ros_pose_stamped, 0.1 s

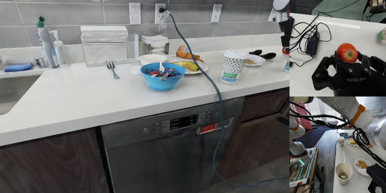R 443 -494 80, -37 -23 -90, -3 97 -24, 71. Camera 197 662 248, 73 -46 -50, -54 -84 0
pose: {position: {x: 0.4434, y: -0.4935, z: 0.0803}, orientation: {x: -0.010, y: -0.975, z: 0.120, w: 0.189}}
gripper: {position: 0.0712}

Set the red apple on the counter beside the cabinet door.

pose: {position: {x: 0.4202, y: -0.5047, z: 0.0607}, orientation: {x: -0.004, y: -0.976, z: 0.121, w: 0.181}}
gripper: {position: 0.0503}
